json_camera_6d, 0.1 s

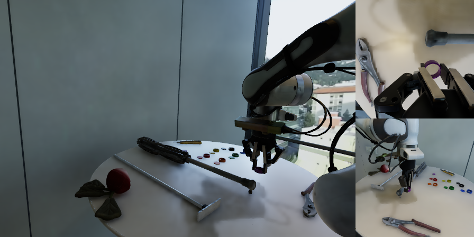R 282 171 671, -4 99 16, -70 -14 70, 32. Camera 347, 4 -99 -16
{"arm": {"position": [0.282, 0.171, 0.671], "rotation": [-0.717, 0.083, -0.692, -0.696, -0.140, 0.704], "gripper": 0.032}}

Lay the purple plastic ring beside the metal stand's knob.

{"arm": {"position": [0.280, 0.197, 0.678], "rotation": [-0.714, 0.085, -0.695, -0.699, -0.142, 0.701], "gripper": 0.000}}
